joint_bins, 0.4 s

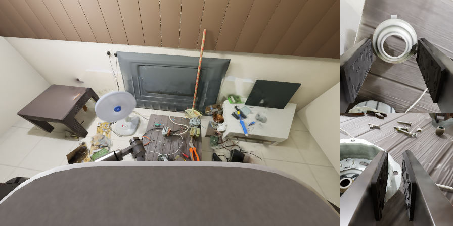R joints 99 -98 -124 -33 14 -20 -15, 368 17 35, 78 46 -42, 52 -85 5, 12. L joints -95 -88 148 -85 -5 87 -162, 345 203 55, -1 1 -100, 97 25 -1, 41. Torso joints 137. Base. Camera 60 -4 998, 62 0 -78, 0 -100 0

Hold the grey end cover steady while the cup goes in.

128 128 128 128 128 128 128 20 119 69 134 193 148 117 116 102 128 128 128 128
